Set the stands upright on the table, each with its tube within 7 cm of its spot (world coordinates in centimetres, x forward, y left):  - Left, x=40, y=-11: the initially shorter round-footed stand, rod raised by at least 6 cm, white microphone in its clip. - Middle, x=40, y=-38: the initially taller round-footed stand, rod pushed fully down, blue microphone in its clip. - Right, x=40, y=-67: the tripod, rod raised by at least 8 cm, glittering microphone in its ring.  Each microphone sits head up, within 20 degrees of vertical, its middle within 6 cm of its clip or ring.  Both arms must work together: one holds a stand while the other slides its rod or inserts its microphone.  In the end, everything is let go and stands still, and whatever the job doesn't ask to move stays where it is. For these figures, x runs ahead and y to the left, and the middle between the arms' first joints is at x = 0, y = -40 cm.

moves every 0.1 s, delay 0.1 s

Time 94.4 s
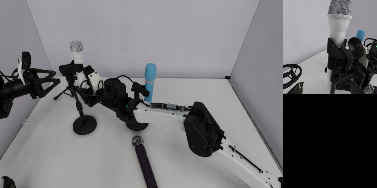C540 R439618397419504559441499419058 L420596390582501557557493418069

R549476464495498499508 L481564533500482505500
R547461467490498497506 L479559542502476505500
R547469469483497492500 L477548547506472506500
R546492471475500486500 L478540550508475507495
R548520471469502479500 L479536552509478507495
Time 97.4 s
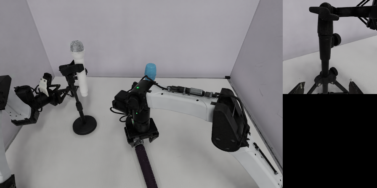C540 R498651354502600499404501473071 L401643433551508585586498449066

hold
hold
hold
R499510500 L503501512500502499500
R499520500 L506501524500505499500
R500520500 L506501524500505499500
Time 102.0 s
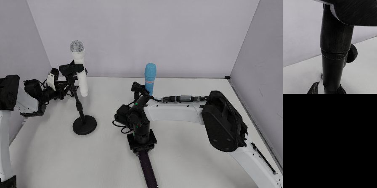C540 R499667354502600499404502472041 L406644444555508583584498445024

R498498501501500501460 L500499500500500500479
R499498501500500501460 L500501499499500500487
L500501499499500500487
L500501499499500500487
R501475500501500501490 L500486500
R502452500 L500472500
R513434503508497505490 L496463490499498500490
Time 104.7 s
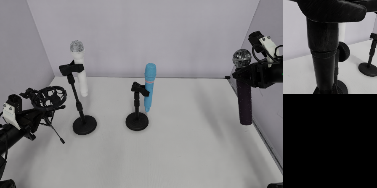C540 R575577370452550572415495447041 L417612363547500588588504453014

R498465503515487506490 L562513482491519499490
R486480501510487503490 L560506491494515500490
R487485502507490502490 L560497499498513500490
R491488504506493502490 L560488506503510499490
R493488505506494501490 L562473512509509496490
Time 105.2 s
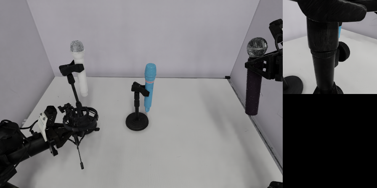C540 R579569370445539574419496442041 L445624353574518564566494425014

R495490505505496501490 L564460516514508491490
R497493504504497500490 L567452519516508488490
R498496502 L569451522516507486490
R499498501 L571452523516506485490
L571457526514504485490
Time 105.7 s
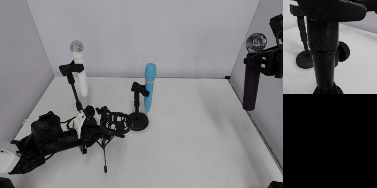C540 R577566371441535573422498438041 L471628355583525551553494416014

L570464526512503486490
R500502500 L568469530511501487490
R500502500 L568473532510500488490
R501502500 L567478533509499489490
R501502500 L567481533508498490490
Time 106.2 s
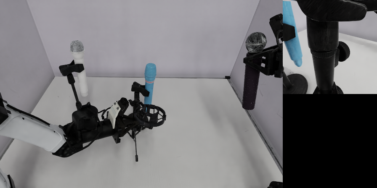C540 R577566371441535573422498437041 L498627365587519546548497412014

R501502500 L567484533507498490490
R501502500 L567486533506497491490
R501502500 L566490533505497492490
R501502500 L565494532504497494490
R501502500 L565497531503498495490
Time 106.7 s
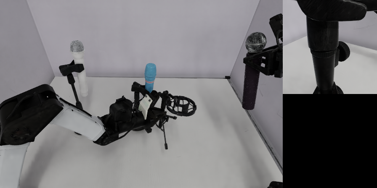C540 R577566371441535573422498437041 L525628377587513547548498412014

R501502500 L565500531503498496490
R501502500 L565501530502498496490
R501502500 L565503530502498497490
L562504528501498497490
L559506527501498498490
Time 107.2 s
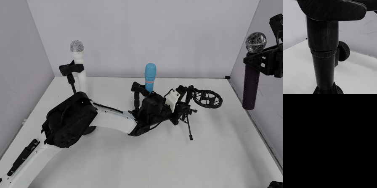C540 R577566371441535573422498437041 L551631390587511548549499413014

L541511518
L525516511
L509520504
L504516503501499497490
L503510502503499495490
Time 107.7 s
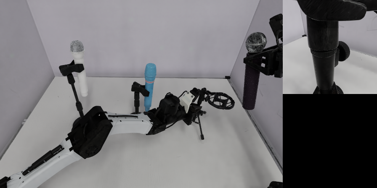C540 R577566371441535573422498438041 L564641395586515549549499413014

L503506502504499494490
L503505501503499494490
L502505501503499495490
L502503500502499496490
L501503500502499497490
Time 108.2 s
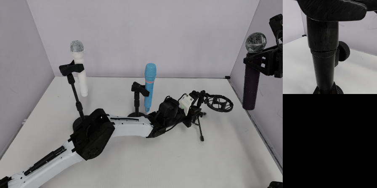C540 R577566371441535573422498438041 L564643396586512549549499413014

L501503500501499497490
L501503500501499497490
L501502500
L501502500
hold
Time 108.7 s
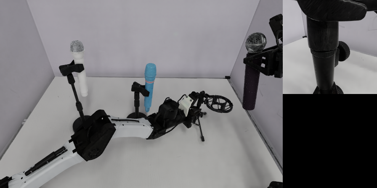C540 R577566371441535573422498438041 L564644396586509550550499413014

hold
hold
hold
R492504512
R484507524
R477510536
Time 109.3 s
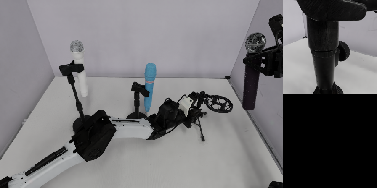C540 R576566372441536572422498437041 L564644396586508550550499414014

R477510544
R481508545502504501490
R482505543504505502490
R489507531507504504490
R495511520509504505490
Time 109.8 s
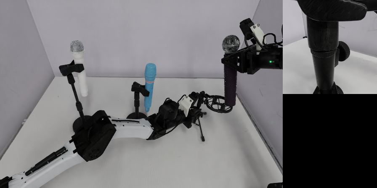C540 R566574384440539570424497435041 L564644396586508550550499414014

R504510507513503509490
R508509497516503512490
R512515493514502513490
R515520493510501513490
R514525496506501511490 L499500502
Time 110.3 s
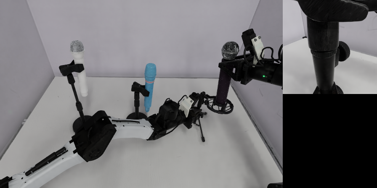C540 R568583384439521576422498438041 L565644395586508550550499413013

R510515495508500510490 L498500503
R505514494510499507490 L498500503
R503519496508499505490 L498500503
R502522497507499503490 L498500503
R502520498506499502490 L499501502
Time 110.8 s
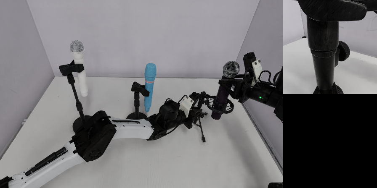C540 R570594382438515577422494438041 L565644395586508550550498413013

R502517499505500502490
R502509501504500502490
R502509501
R503513502
R503517502
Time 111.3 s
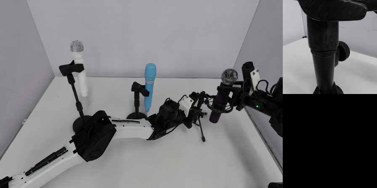C540 R570599381437510577423497437041 L565644395586508550550498414013

R503518502
R504520502497502501490
R505523502495502501490
R505526502494502501490
R505527502493502501490
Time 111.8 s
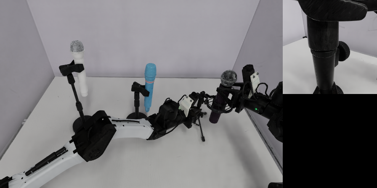C540 R570600380435505576424500435041 L565644396586508550550499414013

R505526503493503501490
R505518503495503501490
R506512502496503501490
R505513502495503501490
R505514502495502501490
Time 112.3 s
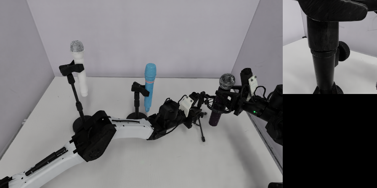C540 R570604380435507576424499435041 L565644395586509550550499413013

R505514502495503501490
R505513502495502501490
R504511502495502501490
R504511502495502500490
R504510502495502500490
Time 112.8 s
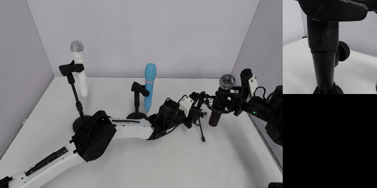C540 R570604380435506576424498435041 L565644395586508550550499413013

R504510502495502500490
R502506501495502500490
R500501500495502500490
R500501501495502500522
R500502501495502500522
R500502502495502500521
R499495501
R497489500
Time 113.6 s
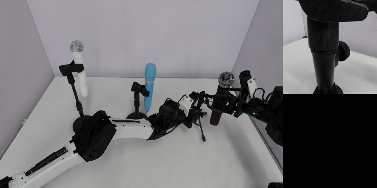C540 R571608381438512578422494438061 L565644396586508550551498414013

R496486500504498500500
R496484500505498500500
R507481491505499500505
R516478481505499500505
R521481475501498504505
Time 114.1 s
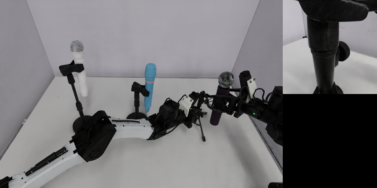C540 R572607380439512578421493439064 L565644396586508550551498414013

R521489473496498507500
R511506479483497517496
R504516483473496527500
R501521487466497534492
R502523489463498538495
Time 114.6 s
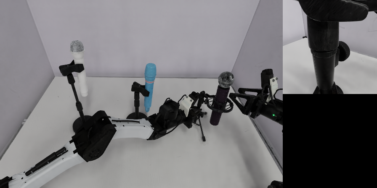C540 R580601373440509579421477443062 L565644396586508550551498414013

R502524489461499540492
R502524489461500541495
R502526489460500542491
R502526488460500542494
R502525488460500542491
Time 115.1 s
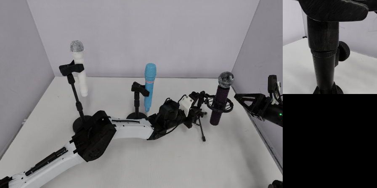C540 R583606371437513577442426465050 L565644396586508550551498414013

R502524488460500542495
R500525489464500539493
R499527490467499535500
R493529495477498525500
R490525501487498515500
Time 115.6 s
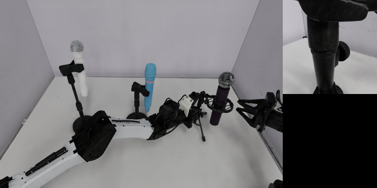C540 R585613369434516573482402505040 L565644396586508550551498414013

R484517508495498508500
R480508513500498503500
R485501512502499501460
R493499507503501500460
R500498503503502499478
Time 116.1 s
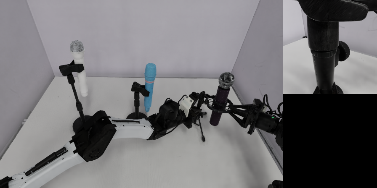C540 R579618372430516569490401512010 L565644396586508550550499414013

R501503501500502501491
R500503501500502501491
R500503501500502501491
R500503501
R501503501
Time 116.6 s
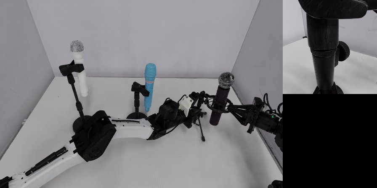C540 R579618372430515570491401512010 L565644396586508550550499414013

R501503501
R501503500
R501503500
R501503500
R501503500
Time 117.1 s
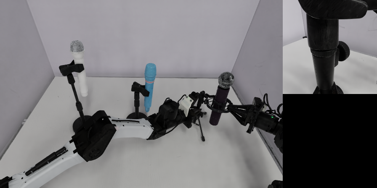C540 R579618372430514570492401511010 L565644396586508550550499414013

R501503500
R501503500
R501503500
R501503500
R501503500
R501502500
R501502500
R501502500
R501502500
R500502500
R500502500
hold
R501502500
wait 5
R500489500
R499475499
R499461499
R499452500
R498443500502497501491 L498501503502499502490
R497439500504497501491 L497502504503499503490
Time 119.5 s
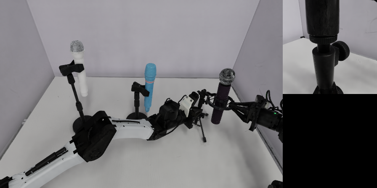C540 R579611372432519571490402517010 L565643394587507549549494413014

R497437499504497501491 L498502504503499503490
R497437497505497501491 L498502502504499504490
R497450497505497501491 L499502501503499504490
R497464497505497501491 L499502502503499503490
R497475497505497501491 L499502502503499503490
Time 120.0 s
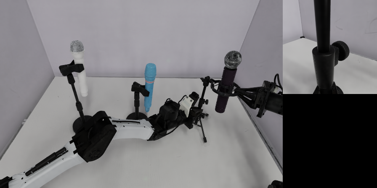C540 R579598372432519571490402517010 L566643394587507549549494413013

R497477497505497501491 L499502502503499503490
R497477497505497501491 L499502502503499503490
R497477497505497501491 L499502502503499503490
R497479497505497501491 L499502502503499503490
R497483497505498501491 L499502502502500503490
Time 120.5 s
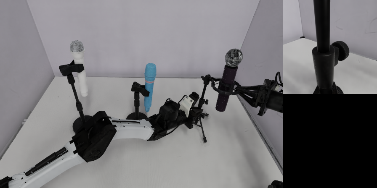C540 R579596372432519571490402517010 L566643394587507549549495413013

R498488498504498501491 L499502501502500503490
R497491499504498501491
R497493499503498501491
R497495500503498500491
R498497499
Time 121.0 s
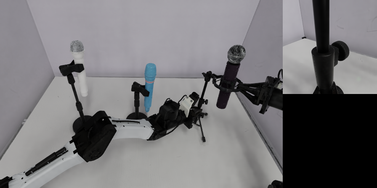C540 R579593372432517571491401515010 L565644395586508550550498413013

R498498499 L501501498
R498499499 L501500497
R498499499 L501500497
R498500499 L501499498
L501499498
L501499498
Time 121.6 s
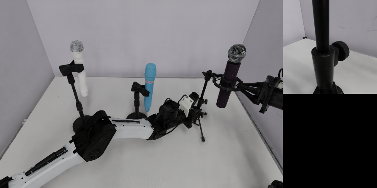C540 R579592372432516571491401514010 L565644395586508550550499414013

L501499498
hold
R499500500501499500540 L501498500499501499540
R499500500501499500540 L500497500499501499540
R506499494500499500533 L499492499498501498540
R515500489 L499477499497500492539
R520500483 L497463497497500488535
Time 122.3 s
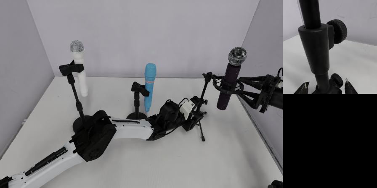C540 R579591371429514569492401512049 L564650395585517549549506413062

R521500479 L494453496497500486520
R518502476 L489440493498500484500
R517504476497499499500 L486435491498499482500
R510508482496499500500 L482431490500499479500
R502509487496498500500 L483429490501499477500
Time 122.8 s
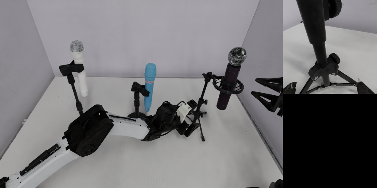C540 R589588365432513572491401510049 L557653391583527548548507413089

R497511492496498501500 L486431492502499476500
R498509495496499501500 L490433495502499476500
R499508497497500501500 L493436497502499476500
R499507498497500500500 L495438498501499476500
R500506499497501500500 L497439499501499477500
